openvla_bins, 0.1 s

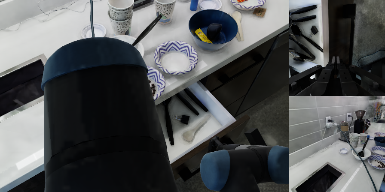R 199 177 870, -30 12 95, 49 87 4, 1. Camera 811, 0 -54 -84

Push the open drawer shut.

128 129 130 128 128 128 1
